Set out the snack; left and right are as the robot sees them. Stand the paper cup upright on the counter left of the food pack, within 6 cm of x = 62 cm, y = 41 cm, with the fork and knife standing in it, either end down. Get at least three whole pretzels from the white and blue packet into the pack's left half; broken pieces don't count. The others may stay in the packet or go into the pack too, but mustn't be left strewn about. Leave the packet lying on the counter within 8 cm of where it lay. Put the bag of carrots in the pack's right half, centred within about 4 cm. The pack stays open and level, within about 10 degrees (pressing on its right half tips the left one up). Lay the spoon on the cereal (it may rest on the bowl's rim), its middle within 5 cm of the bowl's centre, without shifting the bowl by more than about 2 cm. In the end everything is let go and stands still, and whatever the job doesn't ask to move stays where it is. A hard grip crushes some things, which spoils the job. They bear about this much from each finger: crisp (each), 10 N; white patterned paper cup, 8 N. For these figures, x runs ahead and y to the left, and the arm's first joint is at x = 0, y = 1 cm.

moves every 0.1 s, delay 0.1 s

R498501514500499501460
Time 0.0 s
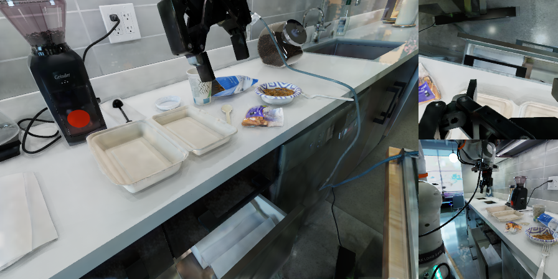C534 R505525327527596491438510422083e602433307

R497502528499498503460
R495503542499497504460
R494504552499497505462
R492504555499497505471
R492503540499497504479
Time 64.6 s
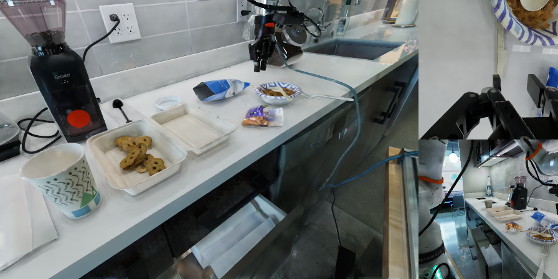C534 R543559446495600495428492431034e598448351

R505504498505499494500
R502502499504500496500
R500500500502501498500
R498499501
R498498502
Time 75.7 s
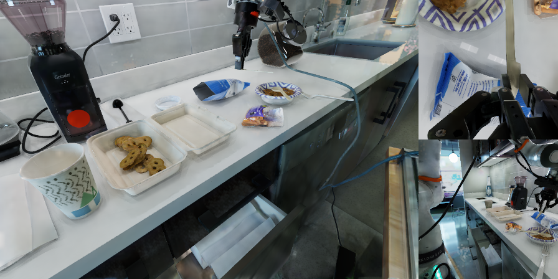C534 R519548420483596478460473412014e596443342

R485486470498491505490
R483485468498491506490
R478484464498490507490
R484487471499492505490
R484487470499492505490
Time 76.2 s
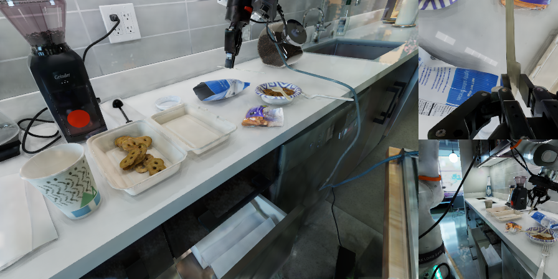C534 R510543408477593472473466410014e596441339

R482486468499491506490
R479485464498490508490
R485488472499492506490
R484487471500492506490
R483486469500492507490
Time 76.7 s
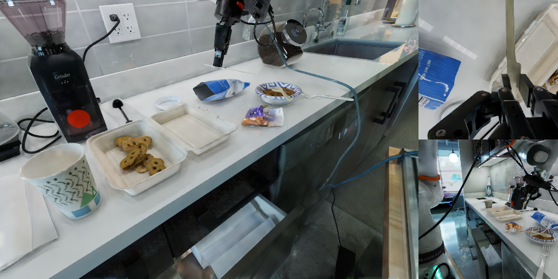C534 R502539398473590466485461409014e596440336

R479484464499491508490
R485488472500493506490
R485487471500492506490
R483487470500492507490
R479485466499491508490
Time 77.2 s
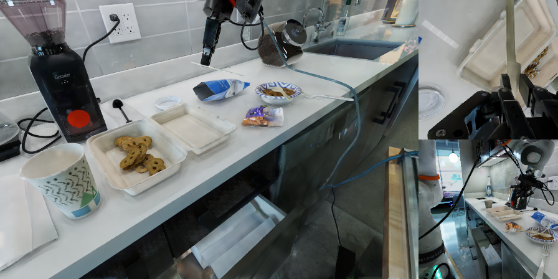C534 R493534386468586460500458409014e595439333

R485488473500493506490
R484488472500493507490
R482487470500492508490
R479486466500491509490
R485489473500493507490
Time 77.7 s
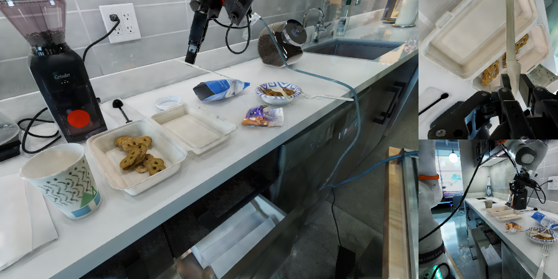C534 R484530375464581455514457411014e594438331

R484488472500493507490
R482487471500493508490
R479486467500492510490
R484489474501494508490
R483488473501494508490
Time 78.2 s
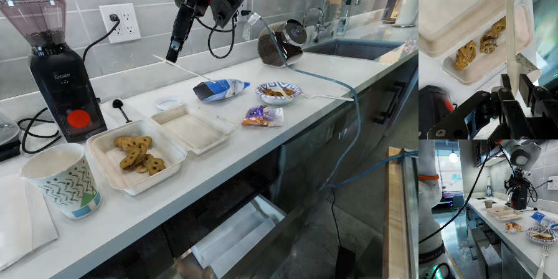C534 R475525363460576449528456414014e593438329

R481488473502494509490
R476486469502494511490
R481490477502496508490
R480490476502496509490
R478489475502495510490
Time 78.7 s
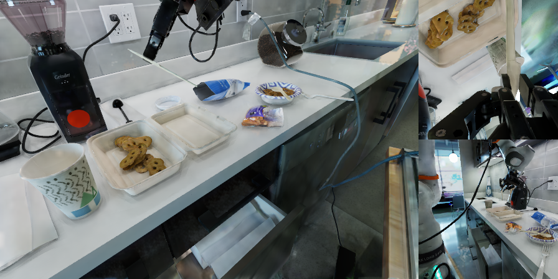C534 R467521351457570443540459418014e592438327

R474487471502494511490
R479491478503496509490
R477490477503496509490
R474489476502496511490
R470487472502495512490
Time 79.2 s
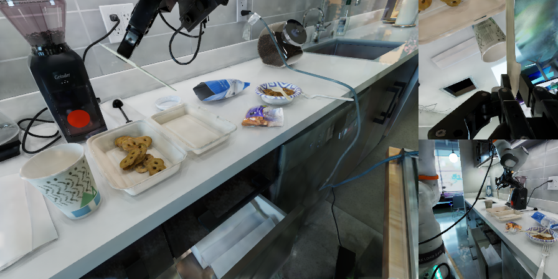C534 R460516340453565440551464422014e591438326

R475490479502496510490
R474490478501496510490
R470489477501496511490
R466487473501495513490
R471490480501496510490
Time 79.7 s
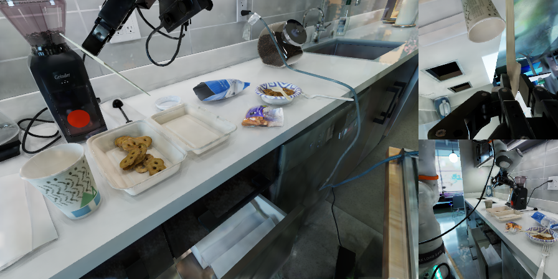C534 R452512329450558436560471426014e589438324

R470491478501496511490
R467490477501496512490
R464489472501496514490
R470492479500497511490
R469496477501497511490
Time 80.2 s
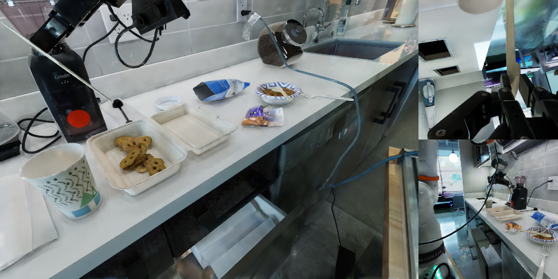C534 R443508318446551433569480430014e586440325

R467500476501496513490
R462502471501496515490
R469503478500497512490
R471514480500497511490
R472524483501498511490
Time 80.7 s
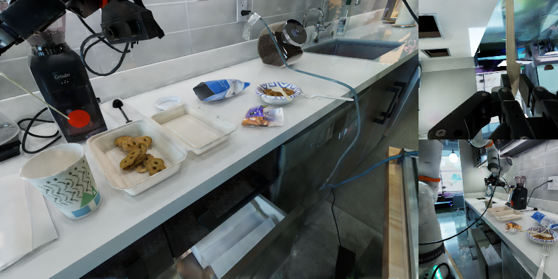C534 R435508307444544430575490434014e581442328

R473528485501498511490
R479537491501499509490
R485542497500499506490
R488532502500500504490
R492535505
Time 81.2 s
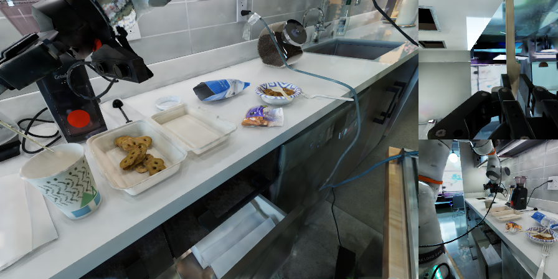C534 R430519302442538428578498437014e575448333

R493537505
R494529505
R496531505
R497531504
R498530505502502500490
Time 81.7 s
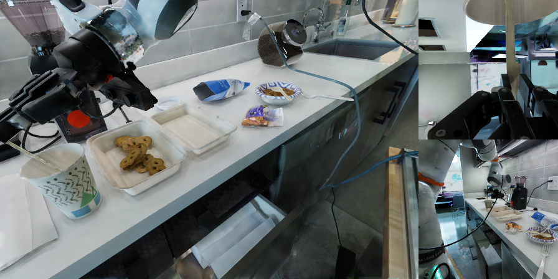C534 R429530303442536427578498437014e571452338

R498528504503502500490
R499526503503501500490
R499522502503501500490
R499520502
R499519502503501499490
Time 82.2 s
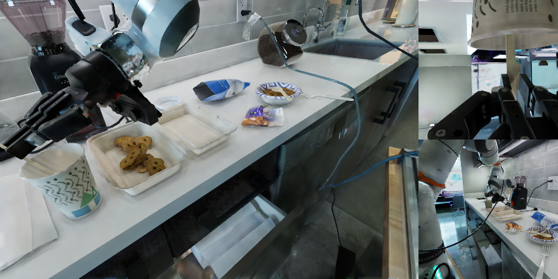C534 R429537304441535427578498437014e569455340

R499518502503501499490
R499518502503501499490
R499518502503501500490
R499515501503501500490
R499513501503501500490
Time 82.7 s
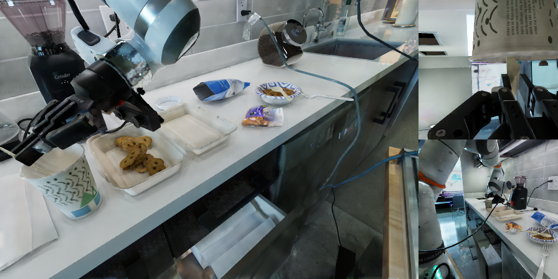C534 R430541304441535427578498437014e568457341

R499510501503501499514
R499509501503501499514
R499508501503501499514
R499508501503501499507
R499507501503501499500
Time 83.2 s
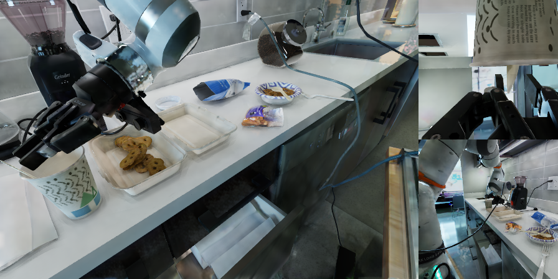C534 R430542304441536427577498437028e567457342

R499505500
hold
hold
R500498501
R500498502
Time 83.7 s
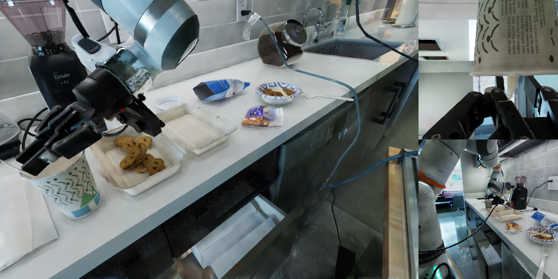C534 R429544304441538429577499436027e567457341

R500497501
R500497501
R500497500
R500498500
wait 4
R507491508
R514481516
R525477524500501497500
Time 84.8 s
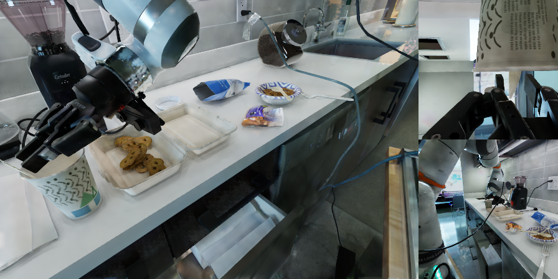C534 R429543305441538429577500436027e568456340

R535476529500501494500
R543480529500501491500
R549491527501502486540
R553501524502503481540
R551508519503503480540
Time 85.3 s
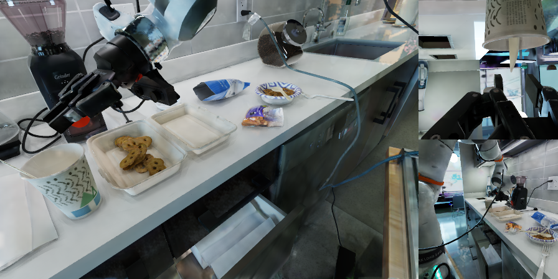C534 R437535318440541432574496432034e576449338

R552511518503504479540
R553512518503505479537
R550512518503504480529
R551512520503505480521
R552512521503506479512
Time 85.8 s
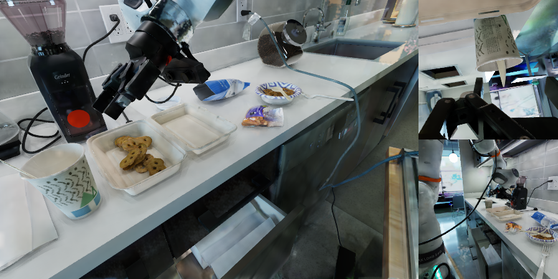C534 R452537326445555437566483427075e584442330

R549512519503506481500
R551512520504507480500
R552512520504507480500
R549511519504507481500
R550511520504508481500
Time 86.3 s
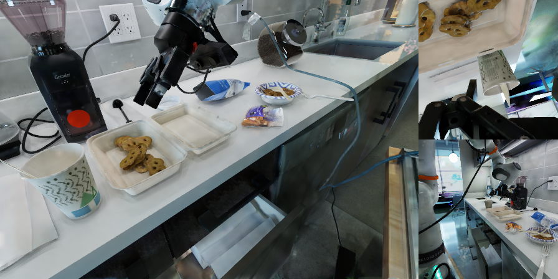C534 R466540336451568445553473420083e590438324

R551512521504509481500
R548512519504508482500
R550512520504509481500
R551512521505510481500
R548512520505509482500
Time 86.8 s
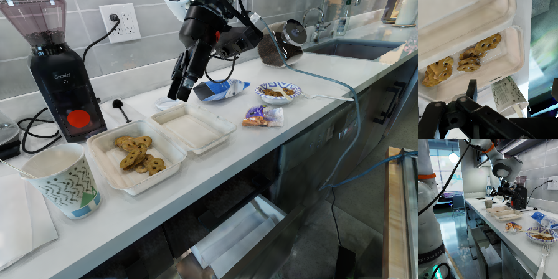C534 R478542344458578453539469413083e595435318

R549512521505510482500
R550512522506511482500
R547512521505510483500
R548511522506511483500
R549512523507512483500
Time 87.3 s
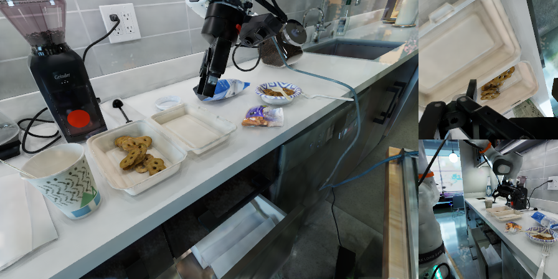C534 R494545354468588464519469407083e600434313

R547511521506511484500
R548512522507512484500
R549512524508513484500
R546512522508512485500
R546513524509513486500
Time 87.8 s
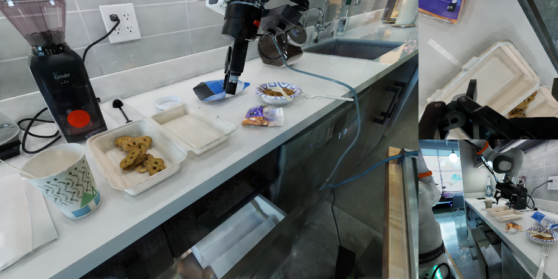C534 R508547362478594475500474403083e603433308

R547515525510513486500
R543516524510512487500
R541518523510512487500
R537519521509512488500
R533519519509511489500
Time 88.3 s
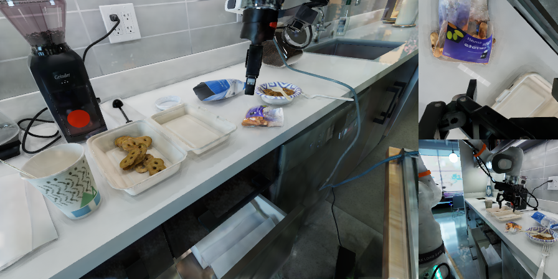C534 R521551371488598486481484403083e605433305

R529517516508509490500
R522513511506506492500
R518512509506505493500
R516511509506504494500
R515511508506503494500
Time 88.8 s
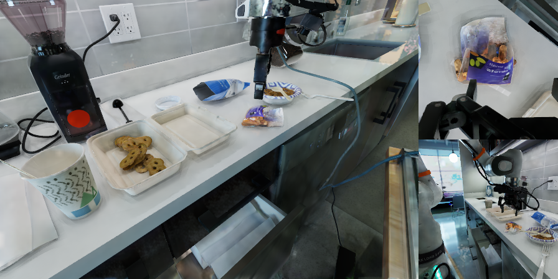C534 R529555375494600493471491405083e605433304

R515511508505503495500
R514511507505503495500
R514511508505503495500
R513511507505503494500
R511509506504502495500
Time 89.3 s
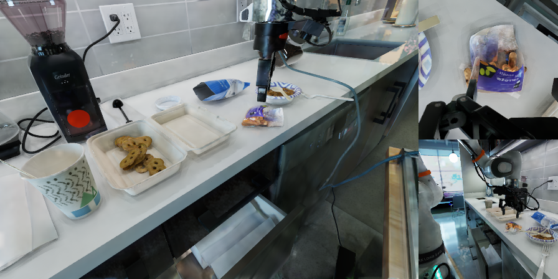C534 R532558377496600496466495406083e605433304

R509508504503501496500
R507507504503500496500
R506506503503500496500
R506506503503500497500
R505506503503500497500
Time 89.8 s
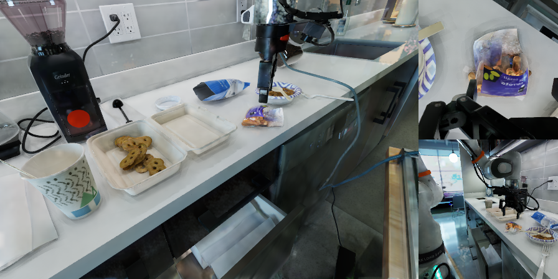C534 R533558378498600498465497406083e605433304

R505505502502500497500
R503503501
R501502501
hold
hold
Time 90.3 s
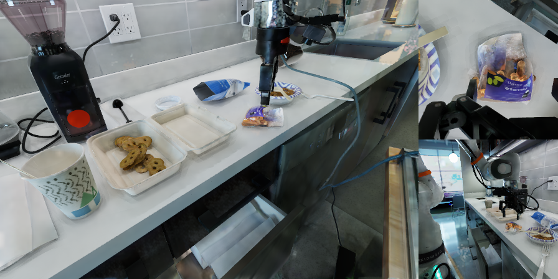C534 R534560378501600500465500406083e604433304

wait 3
R499510501
R500519501499501501500
R500529501
R501536500
R500534500
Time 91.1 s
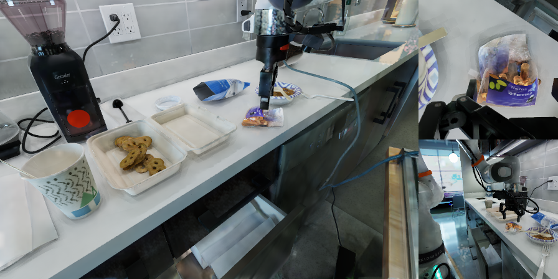C534 R535564379500600500464500407083e603433308

R499530499
R499523500
R499517500
R499510500
R500505500
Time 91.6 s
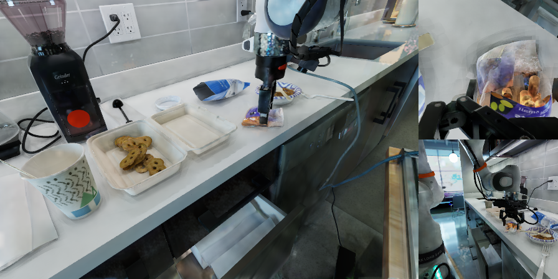C534 R535574379500600499464499407083e600434316

R500502500500500499460
R500500500501500499460
R500500500501501500460
R500500500500501500460
R501501500500500500460
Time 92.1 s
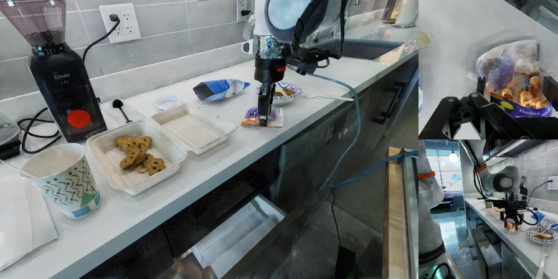C534 R534575379500600500464500407066e600434317

R501501500500500500460
R501501500500500500460
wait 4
R501491500
R501482500
R501467500
R501452499
R500448498
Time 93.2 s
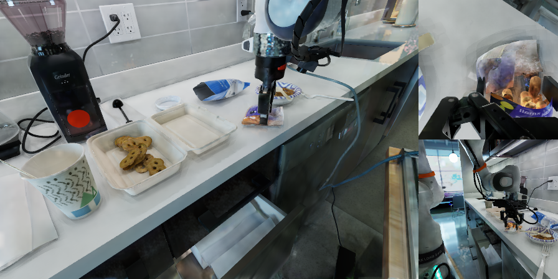C534 R535573379501600500463501407066e601434315

R498449498
R497462495
R496475494
R496484493497499501490
R495489493496499502490
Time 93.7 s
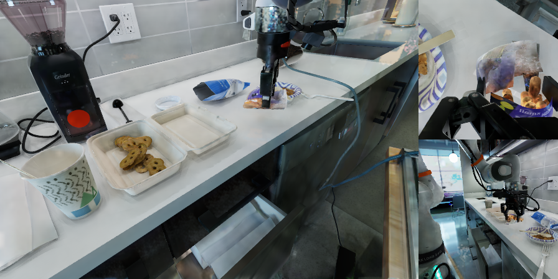C534 R536562380502600503463503407066e604433305

R495490494496499502490
R494490494497499502490
R495490496
R496492497
R498495498
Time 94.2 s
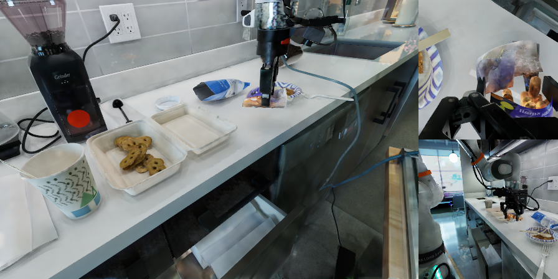C534 R535560379500600500463500407066e604433305

R500498499
hold
R501502500
R501502500
R501502500
R501502500
R501502500
R501502500
R501502500
R501502500
R487501496500503500490
R472500492500507500490
R458500488500510500490
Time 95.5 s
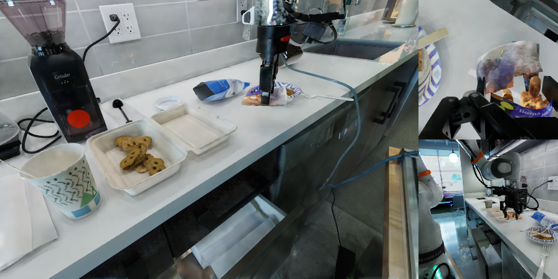C534 R534559378500600500462500407066e604433304

R448499487500512500490
R444499488501512500490
R456500494501510500490
R457500496501510500490
R455500496501511500490
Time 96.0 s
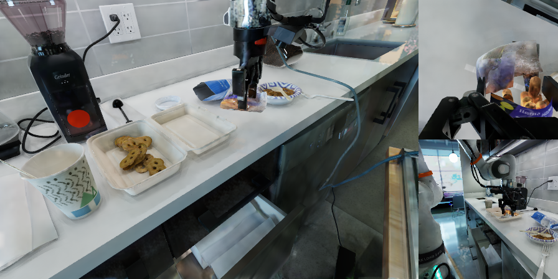C534 R519558372499600500451499413066e601433308

R450500494501512500490
R456500495501510500490
R455501494500510499490
R453501494500511499490
R449500492500512499490
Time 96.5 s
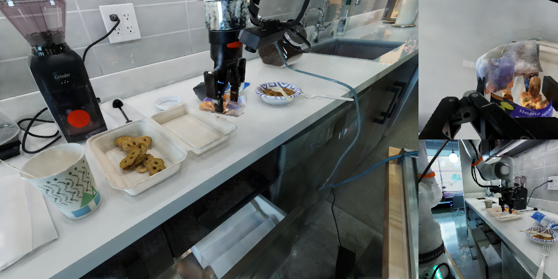C534 R505558368499600500440499420066e597435315

R457500494500510499490
R457507493500510499490
R458513494500510499490
R458517494501510499490
R465516496500508500490
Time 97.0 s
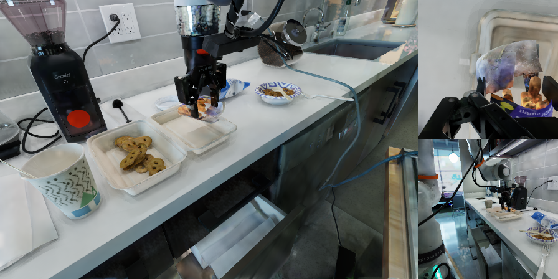C534 R491559364499600501431500428066e591438324

R475519500500505500490
R484520504501503500490
R488520506
R489519506
R489516504
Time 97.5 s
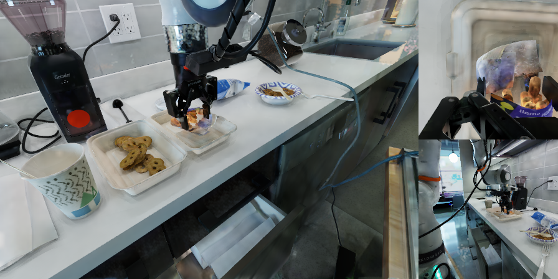C534 R486565362500600499428499431066e586441331

R489512504
R490510504
R490509504
R490510504
R490511504
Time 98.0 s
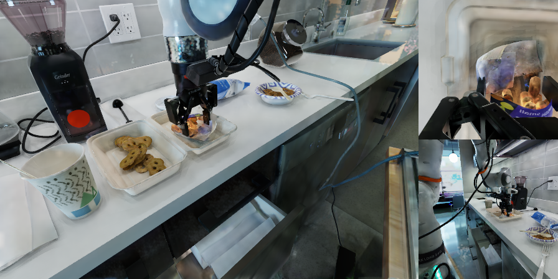C534 R486570363500600499428499431066e584443334

R491508504502501501518
R491506503502501501518
R491503504502501501518
R490502504503501502512
R490501504503501502500
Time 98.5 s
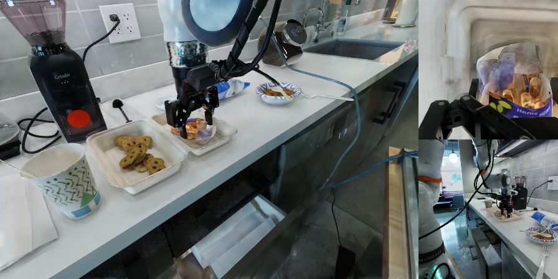C534 R486572363500600499428499431081e583444335

R491502503503501501500
R493502502
R495502501
R497502501
R499501502
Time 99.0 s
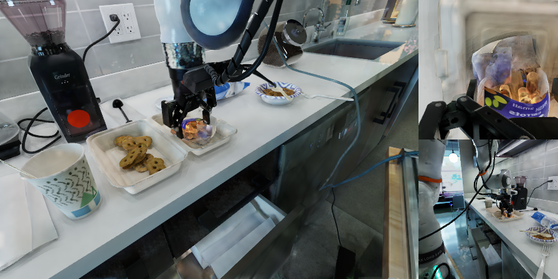C534 R484572363499600501427500432083e583444335

hold
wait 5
R501485499
R501471499
R504449500
R509432499499499499500
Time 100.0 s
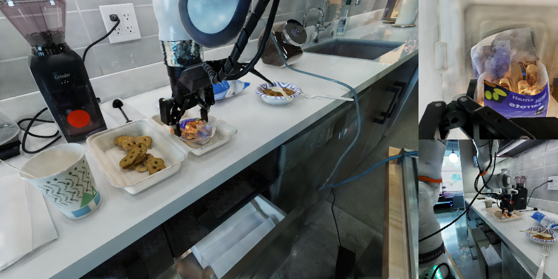C534 R482570364498600502427500432083e583444334

R526427505498496497460
R542429511498493496460
R552449515497492496460
R555467516497492496460
R556482514497492496463
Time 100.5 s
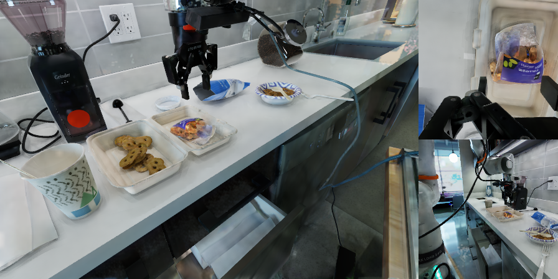C534 R490547370501600502430502428058e591437323

R545493506497494497472
R544498505497495498480
R546500506496495498489
R551500510496494497500
R543499507497495498500
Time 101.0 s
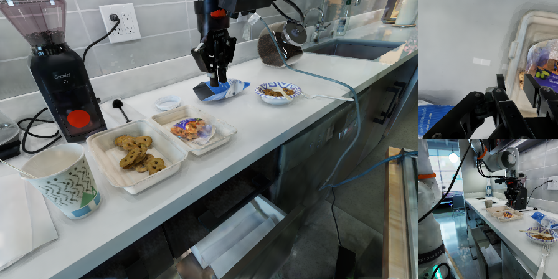C534 R504544377504600501435503424025e597435318

R543498507497495498500
R544499506497495498500
R549499508496494498500
R541499504497495499500
R542499505497495499500
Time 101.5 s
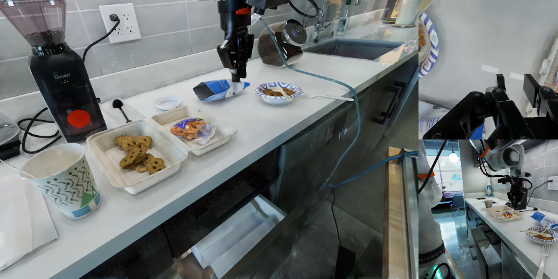C534 R518545385507600500440505420025e600434315

R543499506496495499500
R548500508496494499500
R539500505496496499500
R539500505496496499500
R541500506496495499500
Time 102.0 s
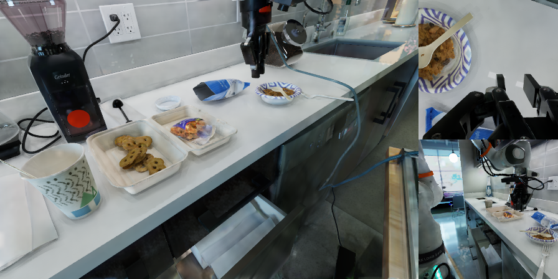C534 R530545391510600500445505417025e602433313

R546500508497494499500
R538499505497495499500
R540499506497495499500
R542499507497494498500
R548500511497493498500
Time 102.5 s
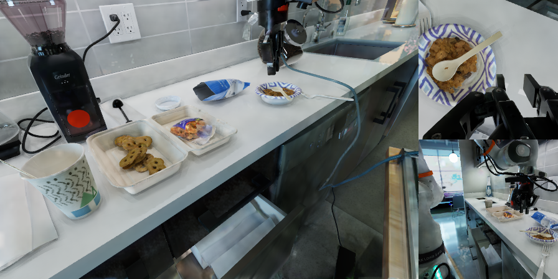C534 R543546397511599497449503414025e604433312

R540500507498494498500
R541500508498494498500
R542500508498494497500
R547500511498493497500
R539500507498495498500
